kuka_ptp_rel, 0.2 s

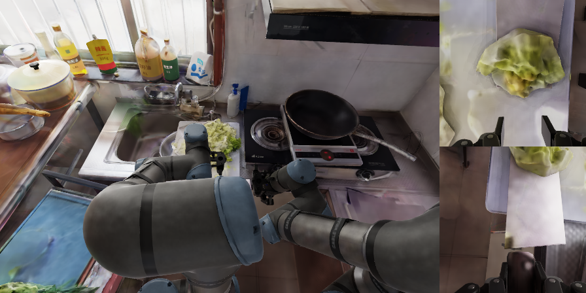R joints -57 -94 -143 -11 94 -65, 429 -79 64, 28 27 -92, 94 10 31, 33. L joints -79 -95 -128 -45 88 98, 455 161 70, 4 -3 -100, -100 -5 -4, 44. Camera -63 77 906, 65 2 -76, 6 -100 3

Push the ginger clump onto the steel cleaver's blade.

R: PTP_REL {A1 -4.08, A2 -1.64, A3 -0.01, A4 2.72, A5 5.61, A6 -2.02}
R: GRIP(0.0)
L: PTP_REL {A1 1.88, A2 2.45, A3 0.93, A4 -3.45, A5 -0.08, A6 1.88}
L: GRIP(43.7)
